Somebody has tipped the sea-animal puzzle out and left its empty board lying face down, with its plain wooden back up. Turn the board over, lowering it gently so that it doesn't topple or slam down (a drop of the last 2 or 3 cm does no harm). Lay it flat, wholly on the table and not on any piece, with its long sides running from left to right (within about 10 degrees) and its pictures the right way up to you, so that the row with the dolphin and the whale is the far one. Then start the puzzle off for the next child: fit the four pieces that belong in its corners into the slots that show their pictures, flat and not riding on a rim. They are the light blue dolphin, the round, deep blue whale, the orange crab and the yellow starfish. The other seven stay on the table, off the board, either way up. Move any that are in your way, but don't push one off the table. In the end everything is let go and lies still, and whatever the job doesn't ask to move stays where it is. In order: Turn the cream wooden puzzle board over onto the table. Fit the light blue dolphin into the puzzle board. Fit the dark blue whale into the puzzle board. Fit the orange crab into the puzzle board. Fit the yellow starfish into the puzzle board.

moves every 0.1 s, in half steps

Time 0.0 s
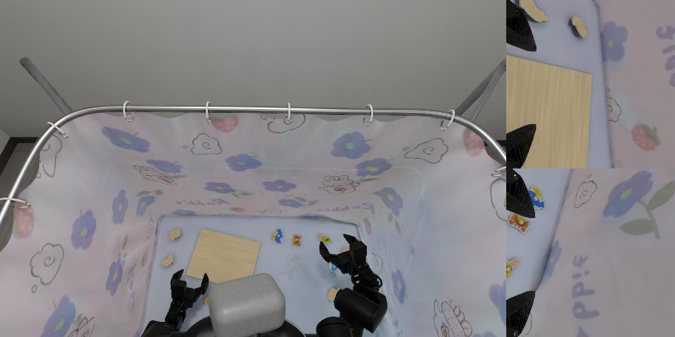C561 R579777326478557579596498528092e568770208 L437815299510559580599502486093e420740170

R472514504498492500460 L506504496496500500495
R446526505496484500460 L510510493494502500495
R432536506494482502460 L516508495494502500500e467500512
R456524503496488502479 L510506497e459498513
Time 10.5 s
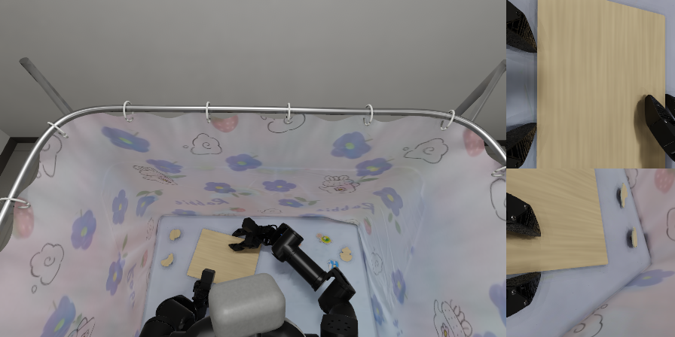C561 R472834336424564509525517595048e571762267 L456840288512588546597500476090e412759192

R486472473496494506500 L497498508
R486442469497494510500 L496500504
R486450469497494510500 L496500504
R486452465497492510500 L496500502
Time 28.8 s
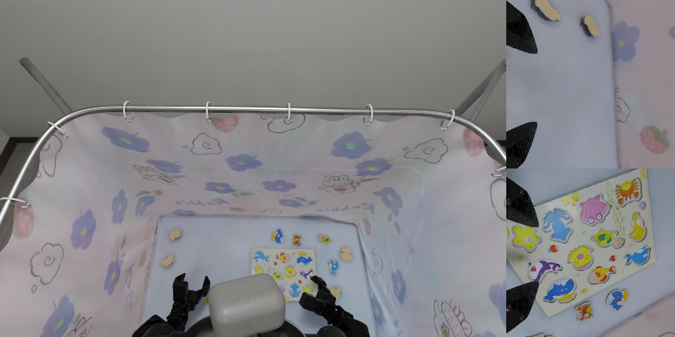C561 R560820284475583549545465582072e590734174 L438816295508564576599500489088e393734181

R567500544489534513500
R565500542489532513500
R567496546491534513500
R565498542491534513500
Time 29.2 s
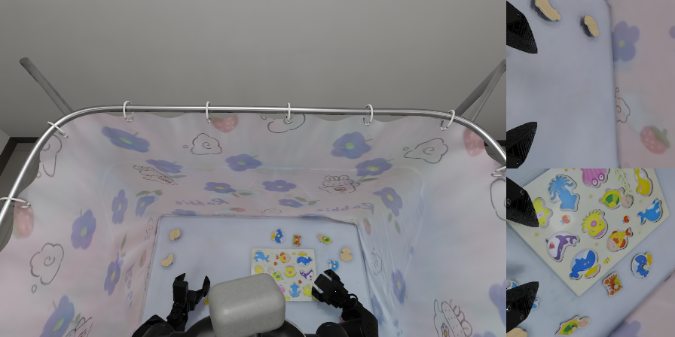C561 R573821292478586547567478571072e587744180 L438816295508564576599500489088e393734181

R565498544493534512500
R565502544493534512500
R565506544491534513500
R557512541491532513500
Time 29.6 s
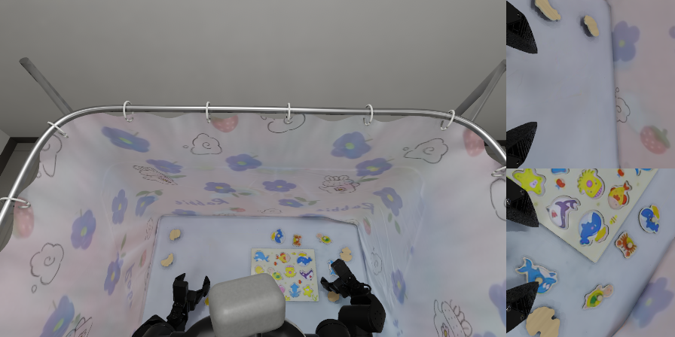C561 R585822299481587545584491553072e586753189 L438816295508564576599500489088e393734181

R546516535495526510500
R536516526497520508500
R525522514496516506500
R515524509496512504500
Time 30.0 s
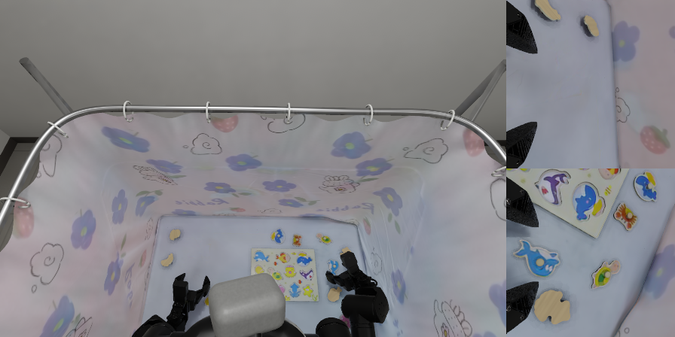C561 R592825304483587545590496542072e585758196 L438816295508564576599500489088e393734181

R510524505496510502500
R506520506498506502500
R504516504498506502500
R504514502498506502500
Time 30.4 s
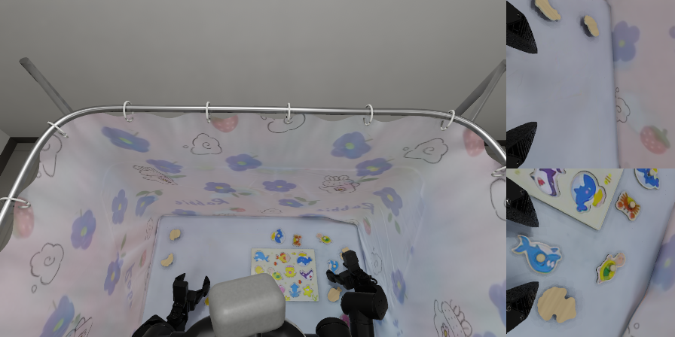C561 R594829305484588545593498537072e584760199 L438816295508564576599500489088e393734181

R502514502
R504514500498504502500
R504514502498504502500
R504512502498504502500
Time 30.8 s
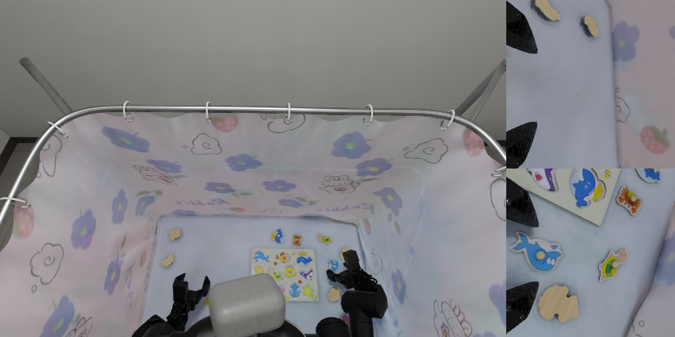C561 R595831305484588544594500535072e583761200 L438816295508564576599500489088e393734181

R500508500
R498504498
R498504498
R500504498
hold
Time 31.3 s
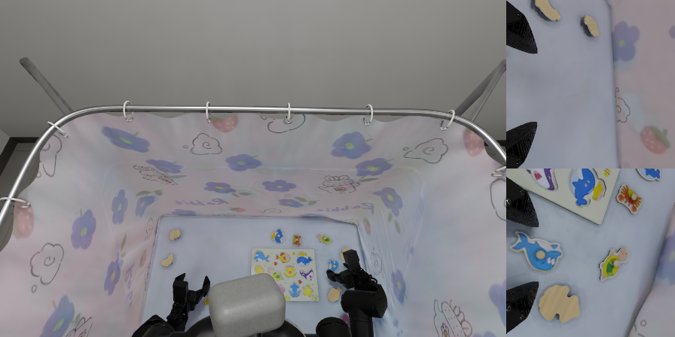C561 R595831305484588544594500534072e583761200 L438816295508564576599500489088e393734181

hold
hold
hold
R498508504500500500460
R499516508500500500460
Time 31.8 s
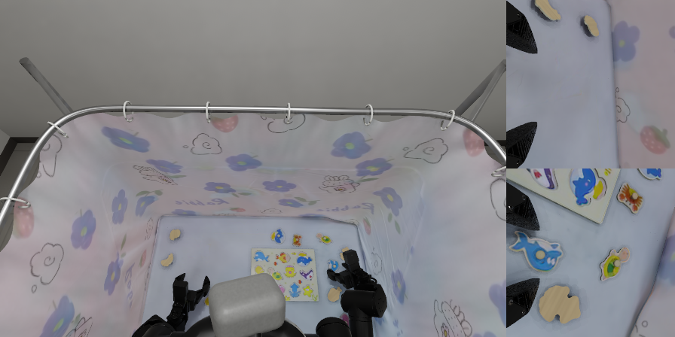C561 R595833306484588544594500534054e583762201 L438816295508564576599500489088e393734181

R498512506500500500460
R500504502500500500460
R500498502500500500467
R500498500500500500481
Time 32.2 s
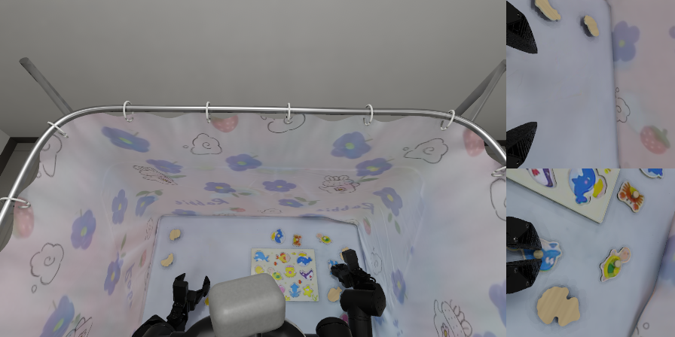C561 R594834306484588544594500534011e583762201 L438816295508564576599500489088e393734181

R500498500500500500490
R500498500500500500490
R480468503500488500490
R460440505500474500490
R444446510502466498490
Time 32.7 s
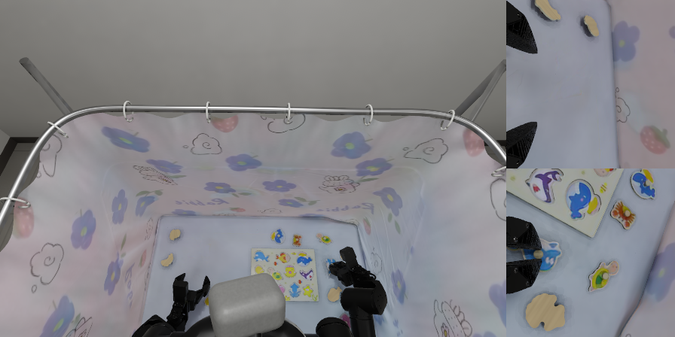C561 R589826307479588542590500545011e588760202 L438816295508564576599500489088e393734181

R436470506500466500490
R450488503500476500490
R450492505500476500490
R436494508500468500490
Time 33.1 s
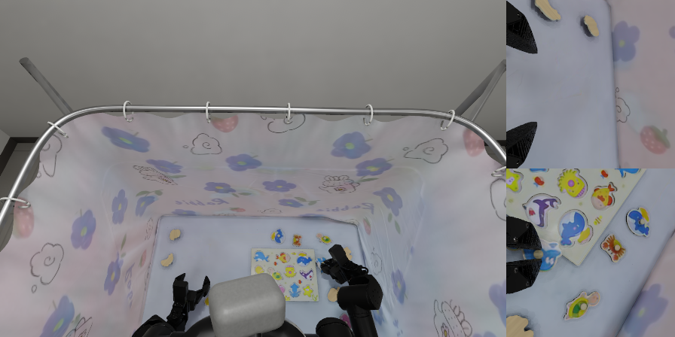C561 R579824307472588537581501559011e593757204 L438816295508564576599500489088e393734181

R450494507502476500490
R448498505500476500490
R436500508500468500490
R450498509502476500490
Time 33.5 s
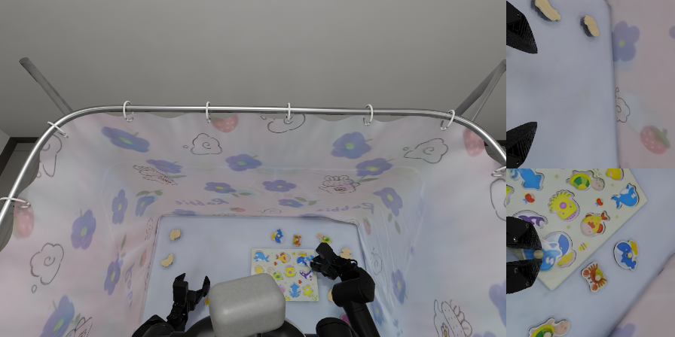C561 R567823309464588531566501575011e598756209 L438816295508564576599500489088e393734181

R452502505500478500490
R436500506500470498490
R452500507500476498490
R450500507500476500490
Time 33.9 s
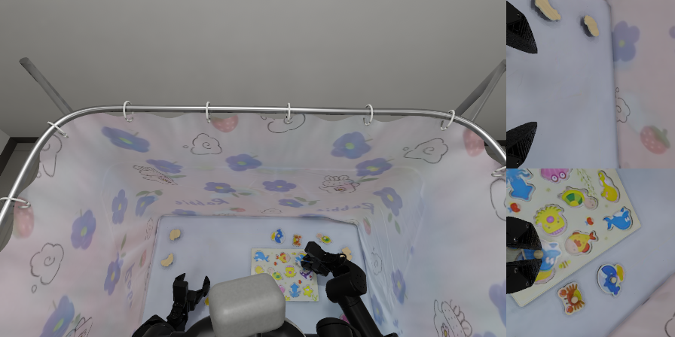C561 R555823310459588523551501586011e601755216 L438816295508564576599500489088e393734181

R440502508500470500490
R452500507500476500490
R452500509500476498490
R440500510502468498490
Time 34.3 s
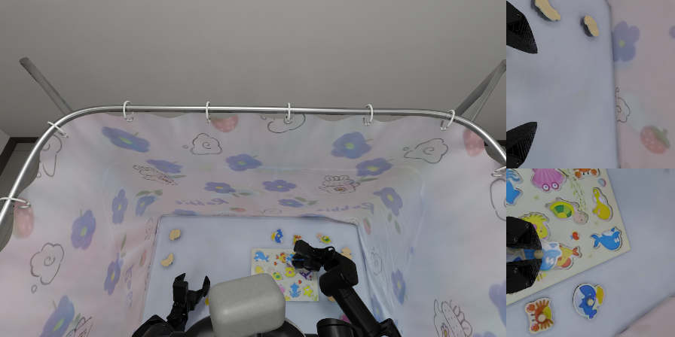C561 R545823311456588516536501593011e602756224 L438816295508564576599500489088e393734181

R450498509502476500490
R454502509500478500490
R440502510500470500490
R452500509500476500490
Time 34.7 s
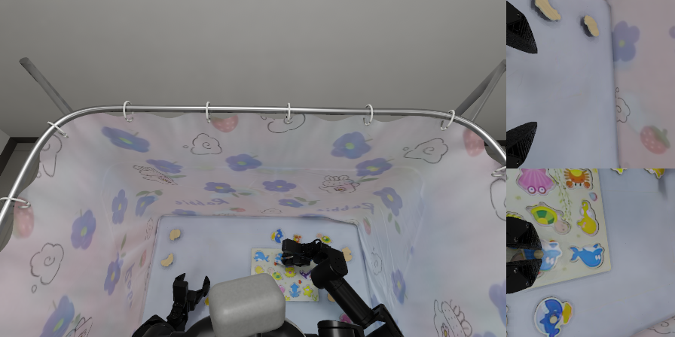C561 R532823312453588506514501599011e601757235 L438816295508564576599500489088e393734181

R450500509502476498490
R439502510502470498490
R448500507500476500490
R453506511500476500490
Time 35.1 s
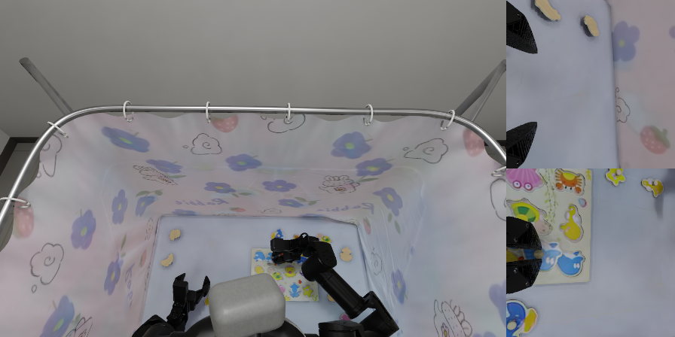C561 R522823313453588498498501600011e598758243 L438816295508564576599500489088e393734181

R447510511500472500490
R452508509500478500490
R468516508502486498490
R476524506502488500490
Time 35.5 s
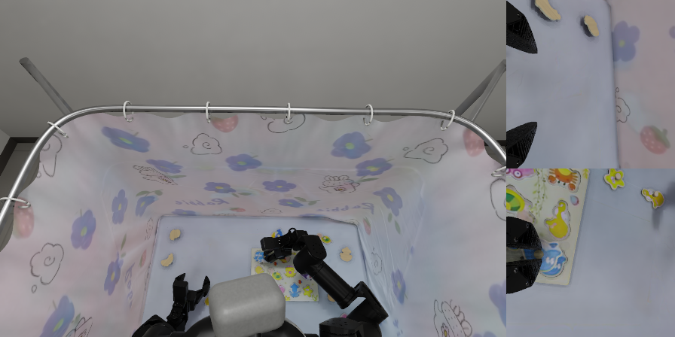C561 R513826314454588491480500598011e592760252 L438816295508564576599500489088e393734181

R478524503500488500490
R486520505500492498490
R486514503500494500490
R490512503500494500490
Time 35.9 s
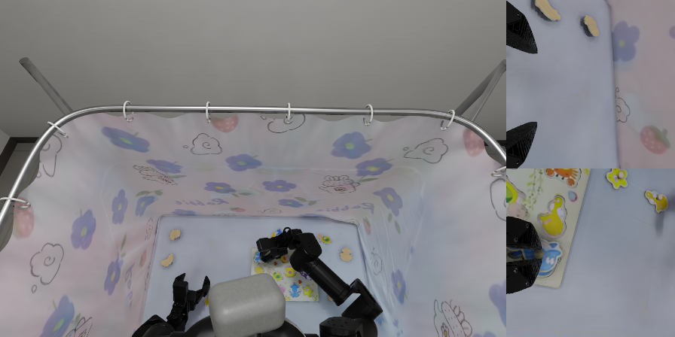C561 R509829315454588488475500597011e589761254 L438816295508564576599500489088e393734181

R492510503
R492508503500496500490
R496510502
R500510504
